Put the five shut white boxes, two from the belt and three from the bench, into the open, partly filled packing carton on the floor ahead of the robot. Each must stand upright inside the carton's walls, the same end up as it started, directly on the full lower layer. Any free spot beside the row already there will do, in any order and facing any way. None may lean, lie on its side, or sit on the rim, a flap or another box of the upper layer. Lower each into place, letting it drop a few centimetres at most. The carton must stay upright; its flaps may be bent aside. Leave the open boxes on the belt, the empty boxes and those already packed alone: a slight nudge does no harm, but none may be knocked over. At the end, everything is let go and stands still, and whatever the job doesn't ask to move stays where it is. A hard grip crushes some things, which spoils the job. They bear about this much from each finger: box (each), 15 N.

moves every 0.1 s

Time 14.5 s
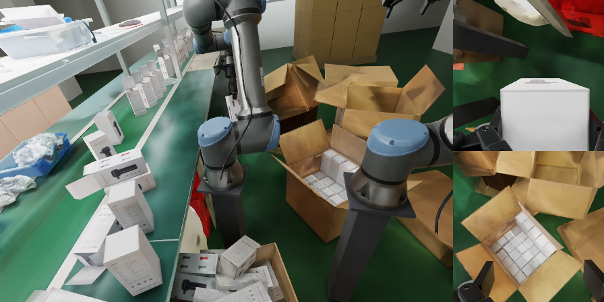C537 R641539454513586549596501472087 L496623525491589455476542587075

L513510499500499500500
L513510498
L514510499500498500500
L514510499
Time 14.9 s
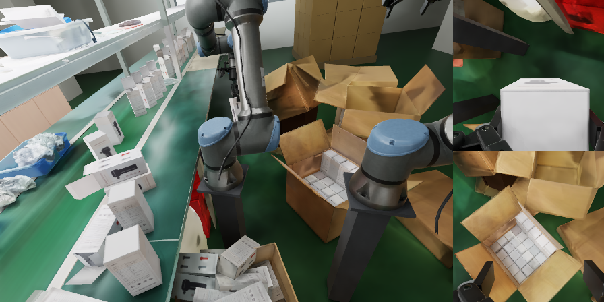C537 R641539454513586549596501472087 L501627524491589455474542587075

L513510499500498499500
L513510499
L513510498500498500500
L514510499
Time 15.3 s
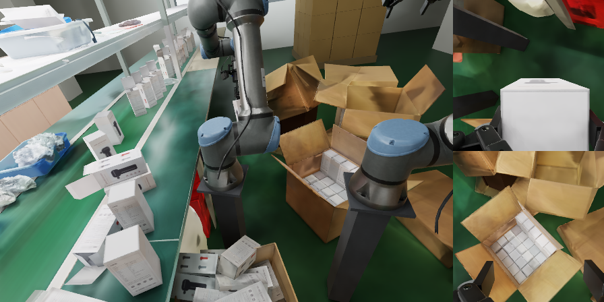C537 R641539454513586549596501472087 L505630524492589455473542587075

L513511498
L513511499499499499500
L513511499
L513510499500498500500
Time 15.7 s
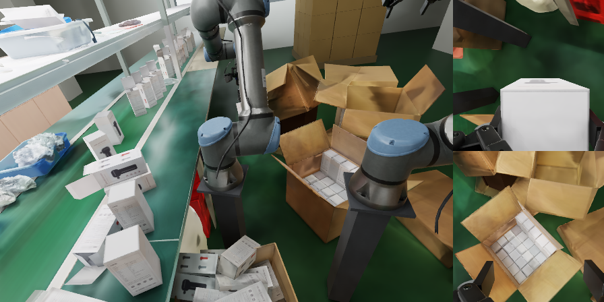C537 R641539454513586549596501472087 L510634523493588454472542586075

L513510499
L513510498
L514511499
L513510499500499499500
